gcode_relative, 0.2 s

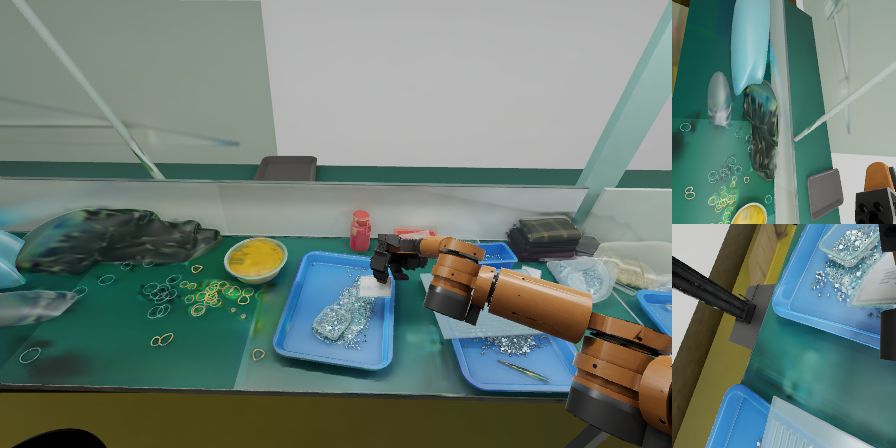R 705 -131 894, -53 30 -79, -69 40 61, 0, tips -99 -88 132, -85 -95 130, -44 -76 99, -38 -90 41, -19 -109 34. L 792 655 1557, 58 5 -81, 63 60 49, 49, tips -96 74 149, -102 124 152, -77 141 150, -38 91 41, -19 109 34. Base. Camera 93 2 1549, 81 0 -59, 0 -100 0

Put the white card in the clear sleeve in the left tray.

T1 G91 G1 X21.8 Y24.3 Z-14.1 A0.2 B-0.4 C3.2 S0.0
T2 G91 G1 X0.0 Y0.3 Z0.0 A0.0 B0.0 C0.0 S47.6
M100 (base) -0.1 -0.2 0.2
